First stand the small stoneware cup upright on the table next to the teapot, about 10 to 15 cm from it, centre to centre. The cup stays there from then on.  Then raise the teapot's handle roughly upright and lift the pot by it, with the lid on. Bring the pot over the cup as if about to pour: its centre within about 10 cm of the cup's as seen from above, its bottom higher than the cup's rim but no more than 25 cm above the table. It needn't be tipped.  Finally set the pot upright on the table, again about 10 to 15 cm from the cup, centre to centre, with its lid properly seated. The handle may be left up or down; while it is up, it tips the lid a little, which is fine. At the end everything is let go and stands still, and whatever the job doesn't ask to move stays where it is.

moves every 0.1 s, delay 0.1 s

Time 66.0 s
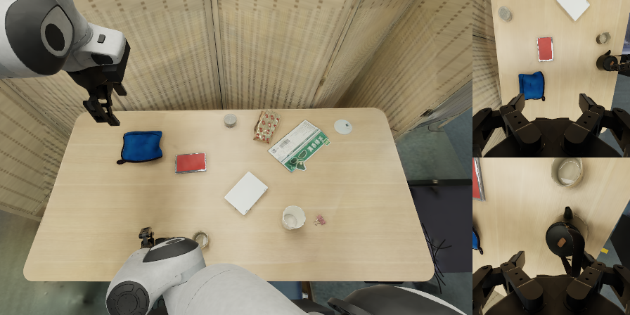C565 R430694260476592532521537410085e523562216 L422623336500600499503499400085e426558216

R504498482
R504499484
R504499486502500501485
R504500487502500501485
R504500489502501501488
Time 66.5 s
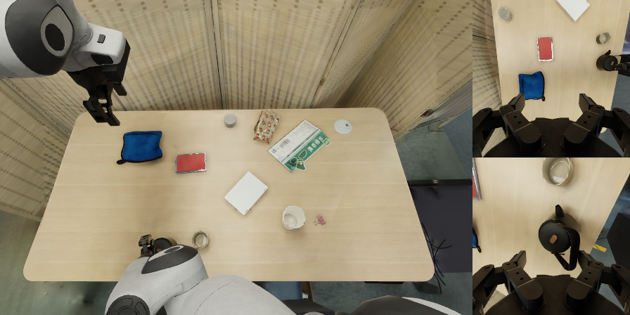C565 R431693255476592532521537410076e525561214 L422623336500600499503499400085e426558216

R503500492502501501483
R502500493502501500485
R502500495502501500473
R501501498502501500483
R501501499501501500485
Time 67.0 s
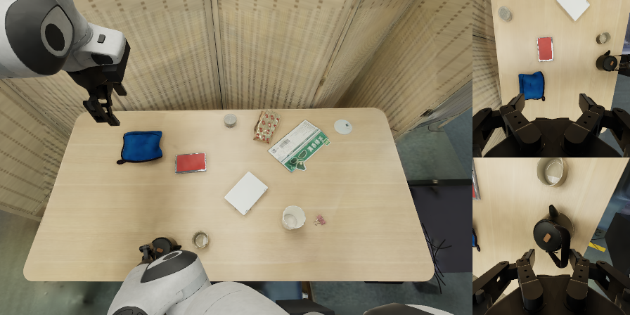C565 R431693252475591533521538410050e526561213 L422623336500600499503499400085e426558216

R501501500501501500493
hold
hold
hold
hold
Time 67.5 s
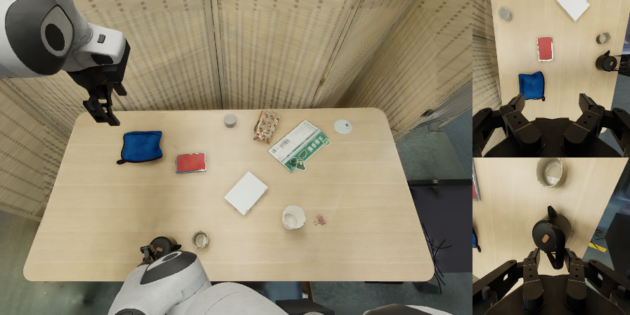C565 R432693252476591533521539410039e526561213 L422623336500600499503499400085e426558216

hold
hold
hold
R499500500500500500461
R499500500500500500461
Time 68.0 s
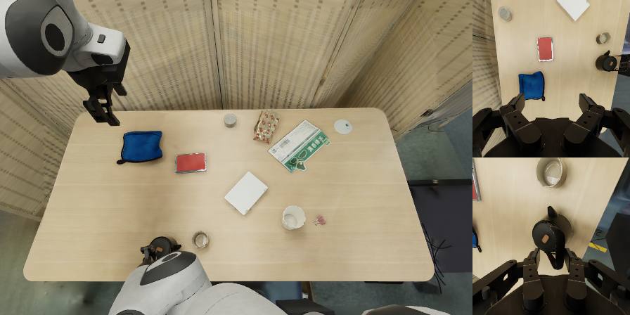C565 R432693252476591534520539410037e526561213 L422623336500600499503499400085e426558216

R499500500500500500464
R500500502500500500474
R500500503500500500484
R500500503500500500486
R500500503500500500486
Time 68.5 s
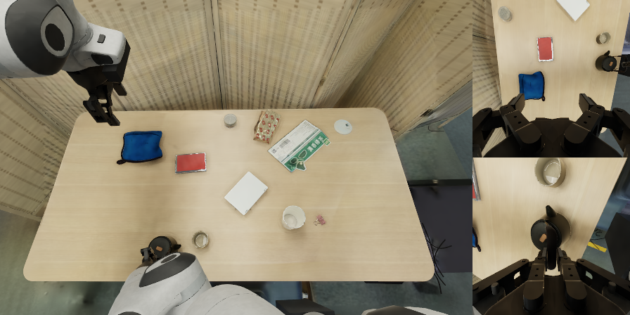C565 R432693252476591534520539410014e526561213 L422623336500600499503499400085e426558216

R500500503500500500486
R500500503
R500500502
hold
R498500499
R498500498
R498500498
R498500498
R498500498
R498500498
R498500498
R498500499
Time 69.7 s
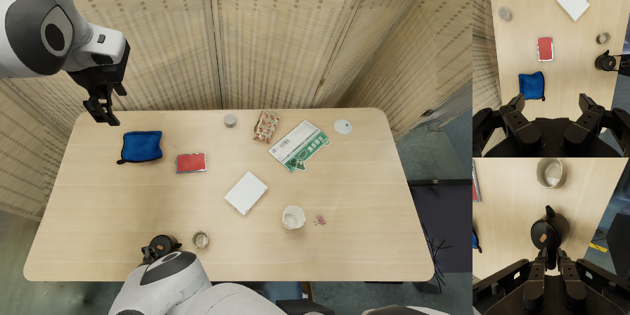C565 R432693252476591534520539410014e526561213 L422623336500600499503499400085e426558216

hold
hold
hold
R498499501498500500490
R498499502495500500490
R498498504490500499490
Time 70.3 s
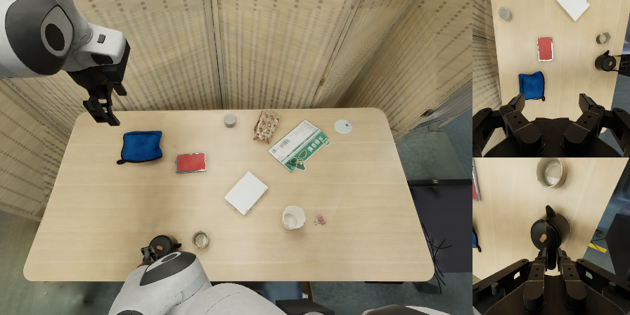C565 R432693252476591534521539410014e526561213 L422623336500600499503499400085e426558216

R498497506486500498490
R499497507484500498490
R500498507483500498490
R501500506483500497490
R502501506483500496490
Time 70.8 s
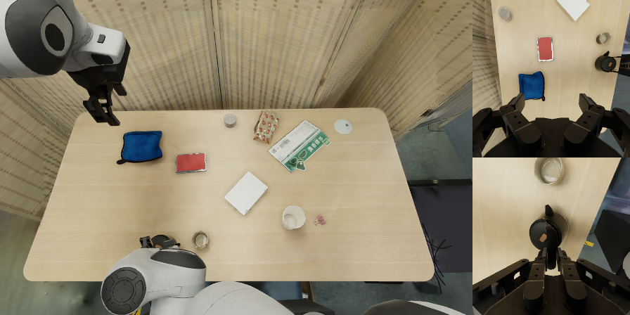C565 R430691255477596518521522405014e527561214 L422623336500600499503499400085e426558216

R501502505483500496490
R501503504483500496490
R501504503483500495490
R501505503483500495490
R501506503482500495490
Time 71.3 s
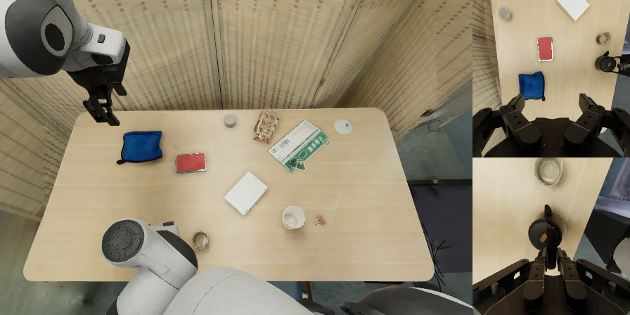C565 R430690259480598500522505403014e526561217 L422623336500600499503499400085e426558216

R501507502481501496490
R501508501483501496490
R502509499485501497490
R502510497489500497490
R502510494492500498490
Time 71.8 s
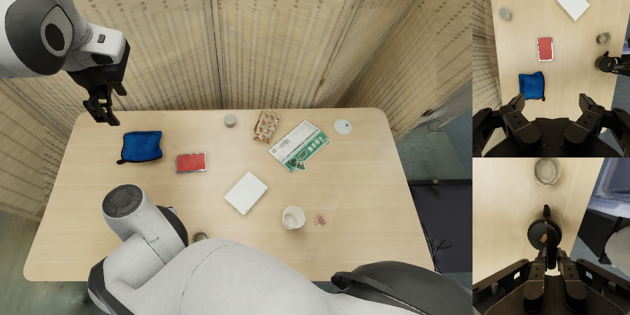C565 R429689262483597485522489403014e525563222 L422623336500600499503499400085e426558216

R503511493494500498490
R503511493495501498490
R503511493495501499490
R503510494496501499490
R503508496
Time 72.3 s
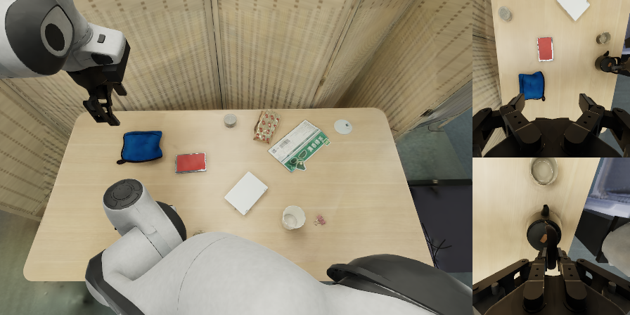C565 R429689261484597481522485404014e524564223 L422623336500600499503499400085e426558216

R502507498
R502505499
R501505500
R501504500
R501504500
R500504500
R500504500
R500504500
R500504500
R500504500
R500504500
R500504500
R500499500
R500494500
R500480500
R501466500
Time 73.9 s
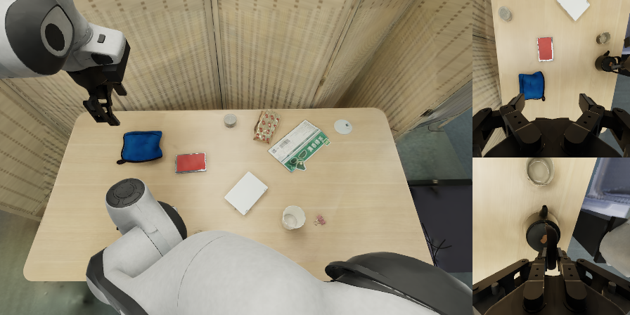C565 R430690261485597479522482404014e524564223 L422623336500600499503499400085e426558216

R506454502
R511443503
R524445505
R533452506503500501490
R533464505503500501490
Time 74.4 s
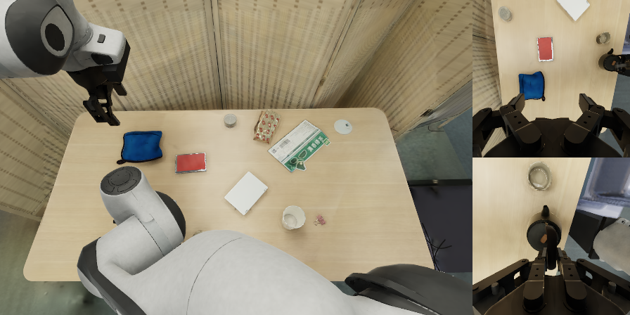C565 R432681263486596477522480404014e527562221 L422623336500600499503499400085e426558216

R534475503503501501490
R532482500
R529484499
R526484498
R522483499
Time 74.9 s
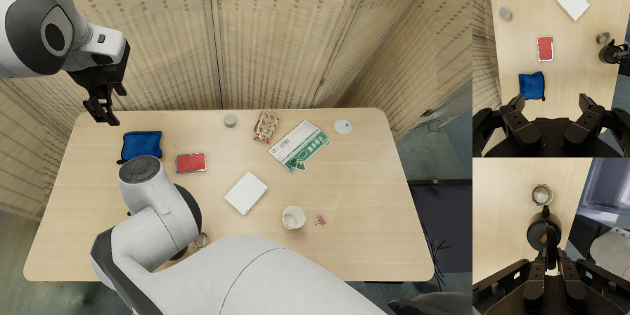C565 R442678266486596477522480404014e533559216 L422623336500600499503499400085e426558216

R519482498
R517482498
R516482497
R516482498
R516483498
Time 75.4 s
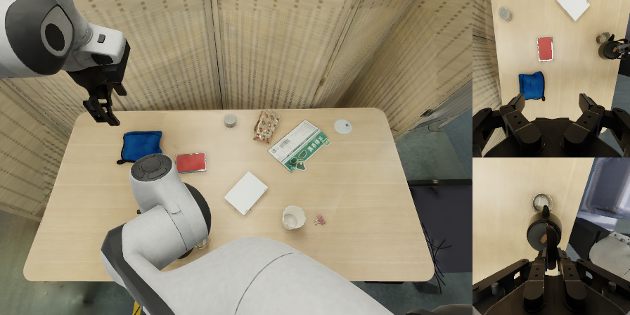C565 R446678267486596477522481404014e534558214 L422623336500600499503499400085e426558216

R513483497
R510483496
R508482496
R506482496
R506483497
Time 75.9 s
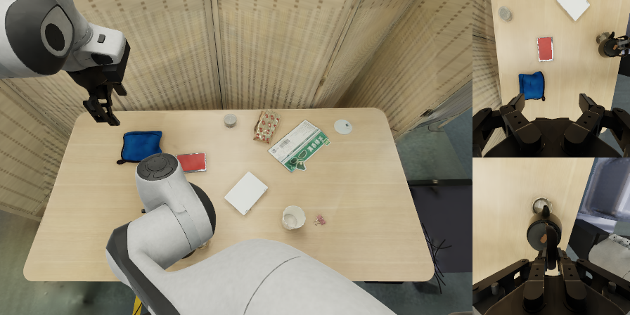C565 R449677267486596477522481404014e536558213 L422623336500600499503499400085e426558216

R504485498
R502490499
R500495499
R498499499
R497502500
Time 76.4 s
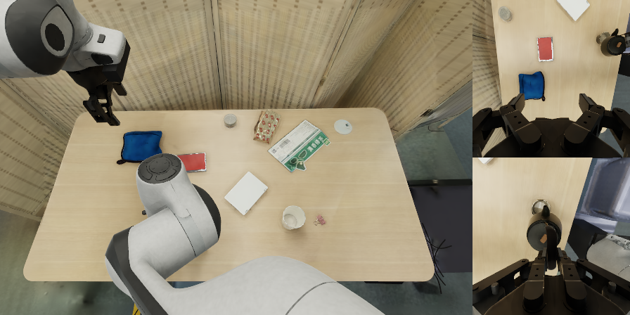C565 R451673266485597480521483404014e539557208 L422623336500600499503499400085e426558216

R497503501
R497503502
R497503502
R497503502
R497503502
R497502502
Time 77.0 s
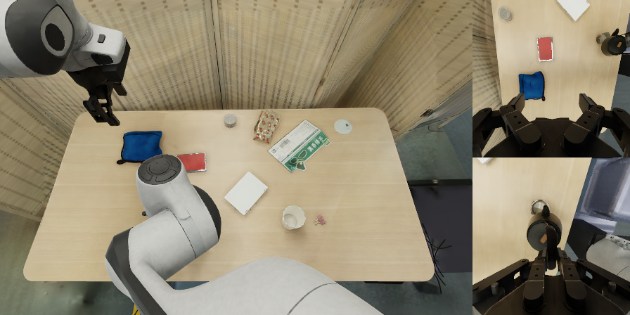C565 R451673265485597479521483404014e539557208 L422623336500600499503499400085e426558216

R496500502
R496499503
R496499503
R498499502
hold
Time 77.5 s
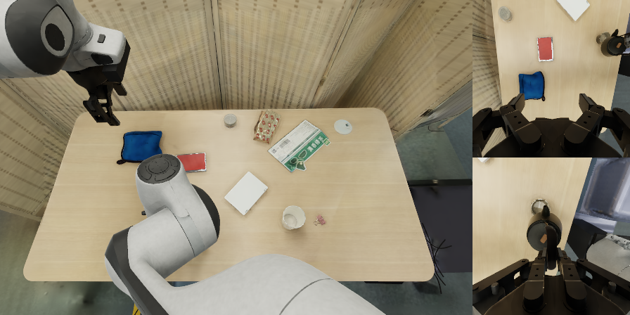C565 R450674266485597479521483404014e538557209 L422623336500600499503499400085e426558216

hold
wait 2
R494500498502500500490
R488500496
R475501490506500500490
R465501485508500500490
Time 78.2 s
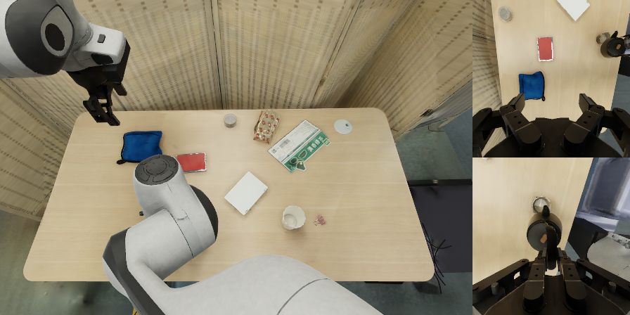C565 R448673266484597480522484404014e538557209 L422623336500600499503499400085e426558216

R468501486508500500490
R466506486508500499490
R466511488509500499490
R474511494507501499490
R480520496506501499490
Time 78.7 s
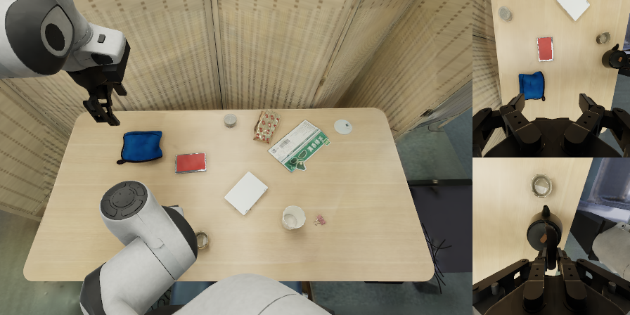C565 R435675259482598489522493403014e534558210 L422623336500600499503499400085e426558216

R486525499504501499490
R491526501504500499490
R495526501
R497522501
R499518501
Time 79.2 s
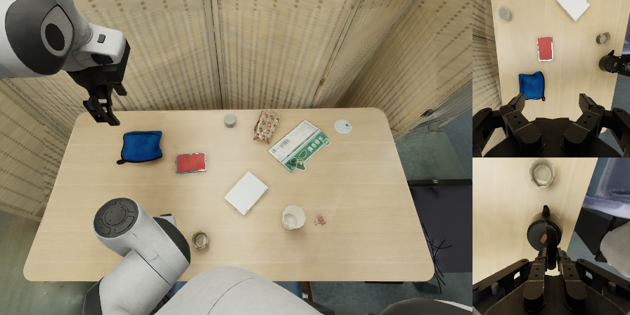C565 R431683258482598492522496403014e529560215 L422623336500600499503499400085e426558216

R500514501
R501510501
R501509500
R501509500
R502510500
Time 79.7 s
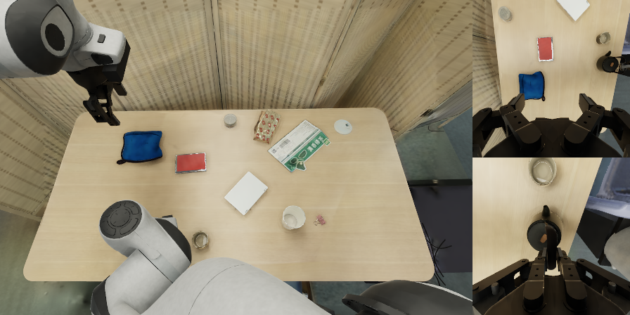C565 R430688258482598492522496403014e527561218 L422623336500600499503499400085e426558216

R502508500
R503506500
R503505500
R503504500
R503504500
